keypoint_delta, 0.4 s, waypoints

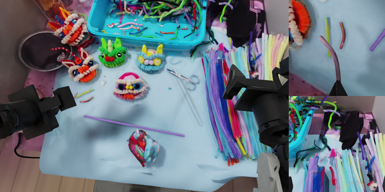R 232 357 175, 10 36 93, 99 1 -11, 89. L -237 420 117, 16 89 42, 35 35 -87, 0. Camera 510, -4 95 32, 100 4 0

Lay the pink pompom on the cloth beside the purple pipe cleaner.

R500498501 L539541424499506479499509480
